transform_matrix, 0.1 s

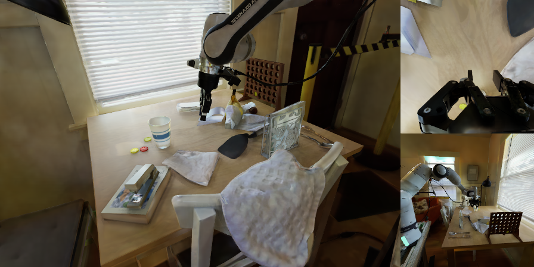R 710 199 112, 15 13 -98, -76 65 -3, 42. Camera 167 734 441, 64 -61 -47, -71 -70 -6
matrix: -0.629 -0.763 0.152 0.710 -0.753 0.646 0.126 0.199 -0.194 -0.035 -0.980 0.112; gripper: 0.042

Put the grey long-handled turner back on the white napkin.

matrix: -0.491 -0.863 0.118 0.662 -0.859 0.502 0.099 0.159 -0.145 -0.053 -0.988 0.110
